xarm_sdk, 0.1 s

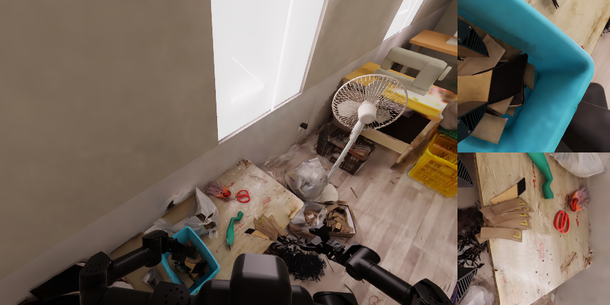R 410 -295 234, 57 47 -67, 64 -77 0, 88. L 257 291 150, -10 -36 -93, -96 26 1, 55. Camera -62 69 1410, 66 4 -75, 6 -100 0
right.set_servo_cartesian([410.2, -295.3, 234.1, -180.0, -47.6, 39.7])
right.set_gripper_position(795)
left.set_servo_cartesian([257.3, 290.6, 149.5, 179.7, -22.2, -105.1])
left.set_gripper_position(493)

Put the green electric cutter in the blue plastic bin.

right.set_servo_cartesian([410.3, -295.4, 234.1, -180.0, -47.6, 39.7])
right.set_gripper_position(788)
left.set_servo_cartesian([288.8, 262.3, 188.3, 180.4, -22.5, -102.3])
left.set_gripper_position(499)
